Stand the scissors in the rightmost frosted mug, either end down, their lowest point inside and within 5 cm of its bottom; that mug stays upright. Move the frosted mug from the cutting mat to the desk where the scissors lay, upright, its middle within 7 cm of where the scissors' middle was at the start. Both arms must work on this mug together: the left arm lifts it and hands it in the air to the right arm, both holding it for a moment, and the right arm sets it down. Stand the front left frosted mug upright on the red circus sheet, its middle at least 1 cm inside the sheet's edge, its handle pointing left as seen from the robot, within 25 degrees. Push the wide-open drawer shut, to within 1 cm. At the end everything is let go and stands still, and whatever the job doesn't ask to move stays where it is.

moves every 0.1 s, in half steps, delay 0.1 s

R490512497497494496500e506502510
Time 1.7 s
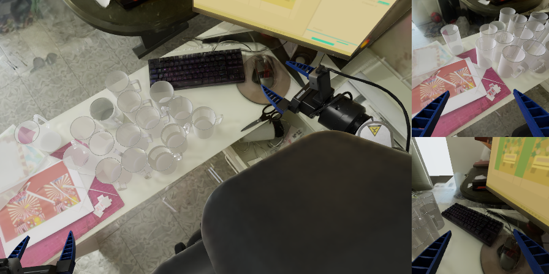C575 R548663339433525570572501569102e599649225 L401669232492558581599499510102e465645150

R469548490493476487500e525504538
R450588479488456473500e546506575
R453620470484442459500e557500609
R481632469480434448500e560490633
R527628476480434441500e556476644
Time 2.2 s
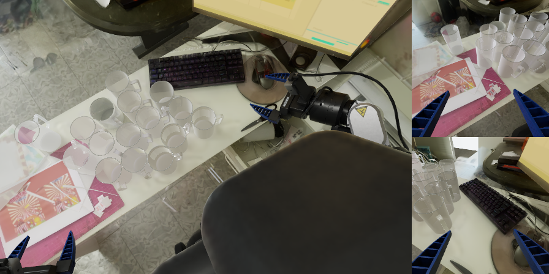C575 R540684333422549540543496590102e607649240 L401669232492558581599499510102e465645150

R571604491483442439500e545460639
R599576506484456441500e534452621
R599544515487468452500e522454594
R568518517493482471500e512470557
R527504510500494488500e505488521
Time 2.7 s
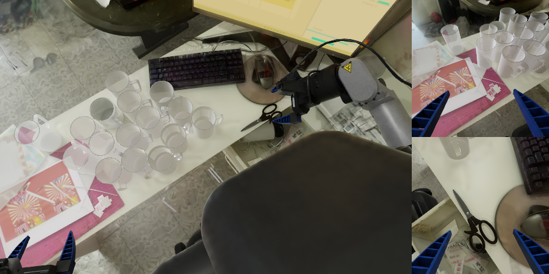C575 R559706331447585500501500600102e617640269 L401669232492558581599499510102e465645150

R504502500
hold
hold
hold
hold
R501510498499484497490
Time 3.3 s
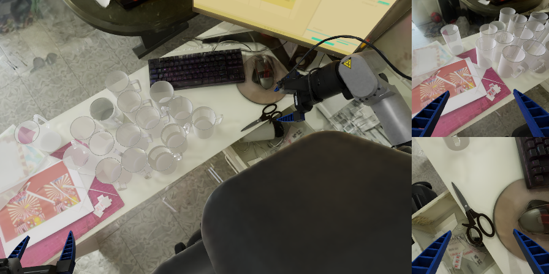C575 R561706332450587500499500600102e618638271 L401669232492558581599499510102e465645150

R499518497501468494490
R499520502502462492494e501470553
R499520502502462492500e502464556
R506522501501462489500
R501522498502462492500
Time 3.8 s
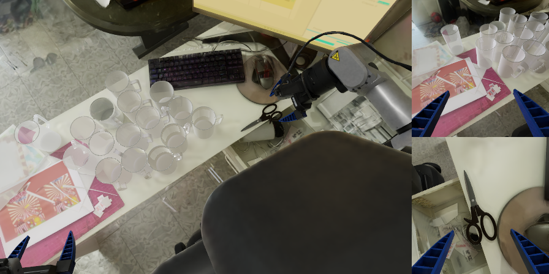C575 R561711331457589487470499595093e617634281 L401669232492558581599499510102e465645150

R499524502501468494500
R499526502500474496500e487478541
R497528501501486498500e494476531
R508530502500496496500
R503528499
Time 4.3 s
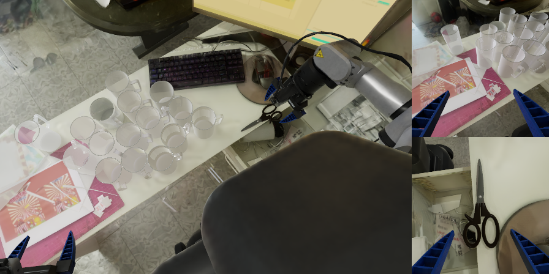C575 R561717331464591480449499586093e613631290 L401669232492558581599499510102e465645150

R499526502
R500516500500498500464e498494508
R499506502500500500464e502490508
R504502497501498498479
R504502500500500500490
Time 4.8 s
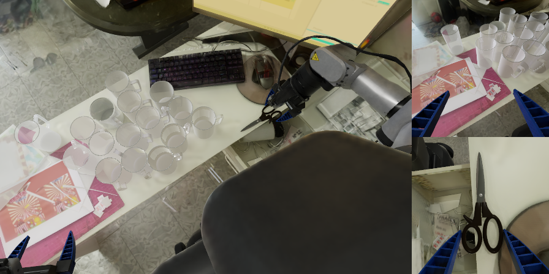C575 R561721331465591479449500586068e612631291 L401669232492558581599499510102e465645150

R504502500500500500490
R504502500499500497490
R503482499
R503462499
R499440502
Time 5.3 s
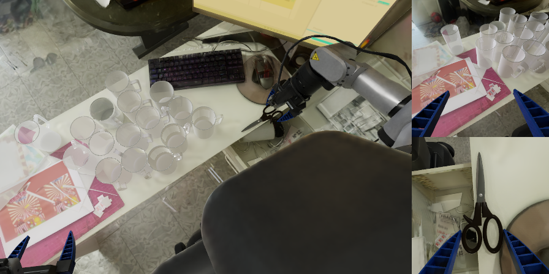C575 R562720331466592479449501586068e613629291 L401669232492558581599499510102e465645150

R498428504
R498454504e522460510
R498484504e511474508
hold
R496498500
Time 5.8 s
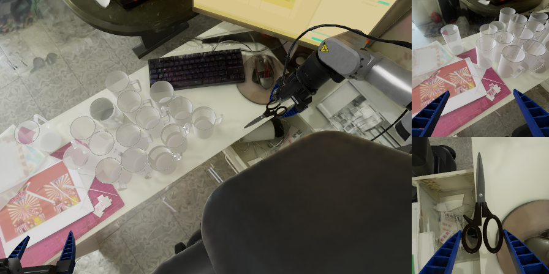C575 R562710331466592479449501586068e617623292 L401669232492558581599499510102e465645150

R495496502
R496496500
hold
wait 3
R498498508504496502490e503498499
R492490523514486503490e504490502
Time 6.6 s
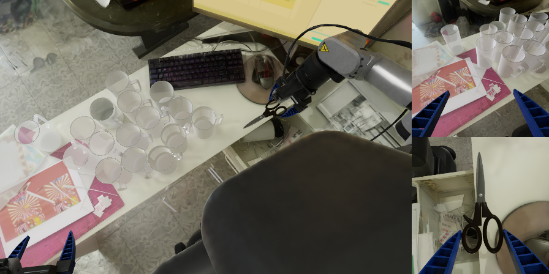C575 R561709331466591479448500586068e617622293 L401669232492558581599499510102e465645150

R484478542530472503490e508480507
R472464555544456503490e510470507
R458450561552444505490e509462512
R441436561561434506490e511454513
R427420554566424504490e511448513
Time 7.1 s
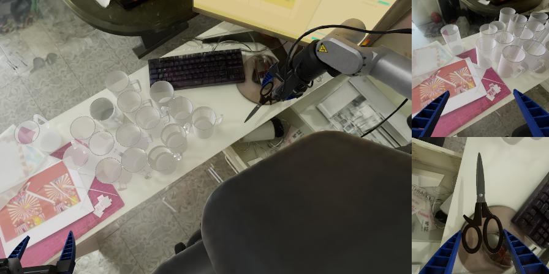C575 R554700345465594501422471555068e619615295 L401669232492558581599499510102e465645150

R412408536569416503490e509444512
R401398514571412504490e509440509
R393396483569410503490e508438507
R392398455568412505490e507438504
R397402430563414505490e506440501
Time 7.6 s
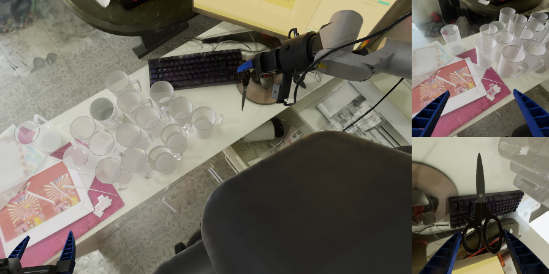C575 R528674350448581527417461460068e622600297 L401669232492558581599499510102e465645150

R408412409557420504490e503444499
R420420400551426507490e502448496
R439434399544436508490e503454495
R456450410535450507490e500462496
R471466427525464504490e499474497
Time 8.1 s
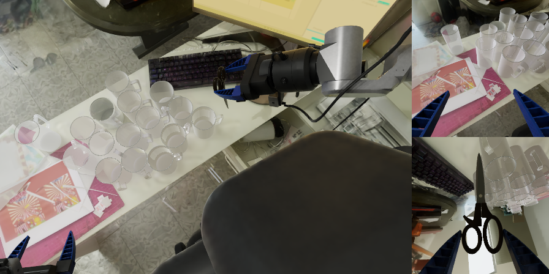C575 R507653327426565520467492406068e623587296 L401669232492558581599499510102e465645150

R484482457514478503490e499486497
R493494483506492501490e500494500
hold
hold
hold
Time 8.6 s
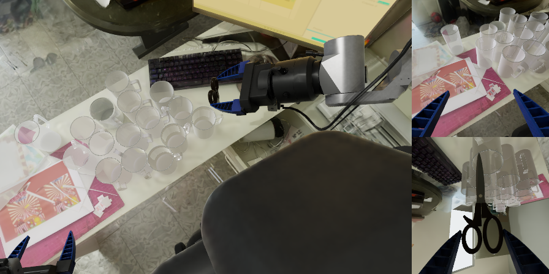C575 R504649319423561516480501402068e622585296 L401669232492558581599499510102e465645150

hold
R478508495
R456516489
R445528484
R450546487
R468538492
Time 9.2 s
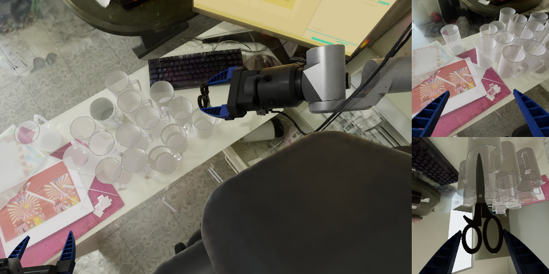C575 R496655318423562517480502402068e619600300 L401669232492558581599499510102e465645150

R487544495
R497560501
R502566496
R502566496
R501570498
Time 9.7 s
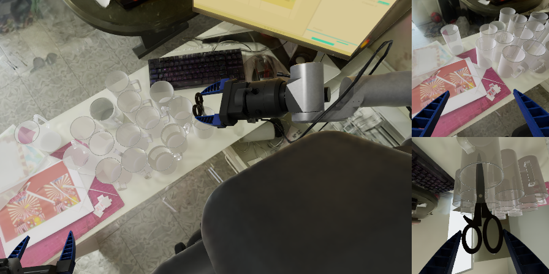C575 R493668317423561517480502402068e616614299 L401669232492558581599499510102e465645150

R501558498
R501544498
R500540500
R501538498
R501530498
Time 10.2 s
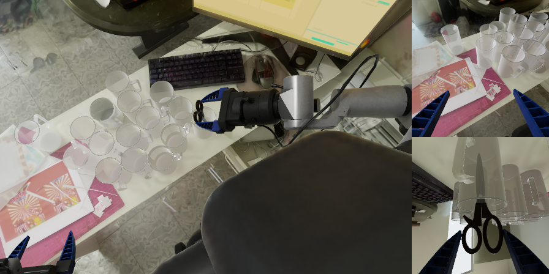C575 R494681317423561516480501402068e614621296 L401669232492558581599499510102e465645150

R500528500
R500530500
R501518498498500499527
R501504498498500499527
R517480498500500500518
